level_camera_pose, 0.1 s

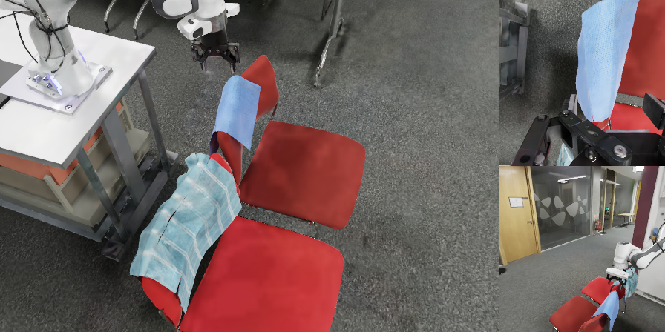R -89 799 958, 8 100 4, 99 -7 -15, 80. Camera 1705, 0 80 60, 100 0 0
R478700490508600504599493485080

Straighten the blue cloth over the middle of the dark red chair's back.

R475701488508600499598492482088
